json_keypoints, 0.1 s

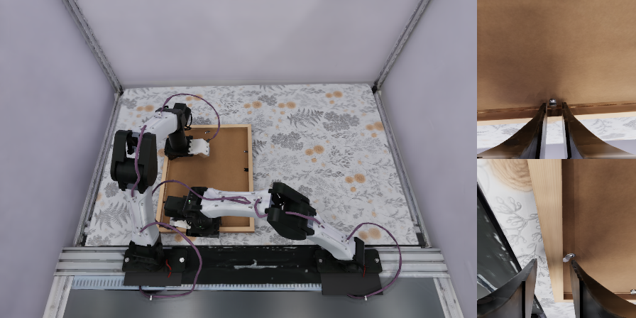R 98 112 21, -1 0 -100, 100 -4 -1, 36. L 381 291 21, -2 6 -100, -100 4 2, 14. Camera -158 19 959, 49 2 -87, 1 -100 -2
{"right": {"points": [99.0, 111.7, 141.3, 69.7, 113.0, 21.7, 125.3, 111.0, 21.0]}, "left": {"points": [382.9, 284.4, 140.6, 363.9, 292.1, 21.1, 398.0, 290.8, 20.5]}}

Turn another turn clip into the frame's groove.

{"right": {"points": [101.9, 111.4, 163.3, 75.5, 110.2, 43.2, 129.4, 109.9, 43.5]}, "left": {"points": [382.7, 286.6, 164.4, 360.8, 290.4, 44.6, 403.0, 288.7, 44.3]}}
